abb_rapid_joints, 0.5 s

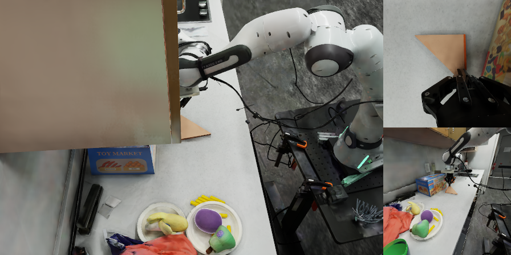R joints -11 39 -15 -84 18 119 57, 659 -251 57, 0 12 -99, 100 1 0, 8. Camera 793 631 1064, -14 -61 -78, -98 21 1
MoveAbsJ [-10.9,39.4,-15.3,-84.3,18.0,118.9,57.3], vmax, fine, tool0;
g_MoveTo 8.4;

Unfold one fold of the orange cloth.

MoveAbsJ [10.1,29.9,-26.8,-99.5,-5.4,130.5,80.3], vmax, fine, tool0;
g_MoveTo 0.0;
